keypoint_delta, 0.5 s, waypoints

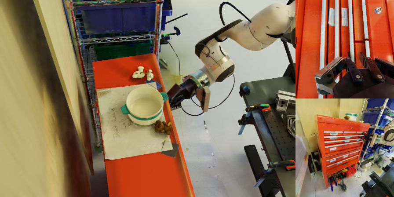R 61 1113 762, -79 4 -61, -6 -100 0, 31. Camera 1296, 0 81 58, 100 0 0

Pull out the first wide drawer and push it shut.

R498502497501505502499505500
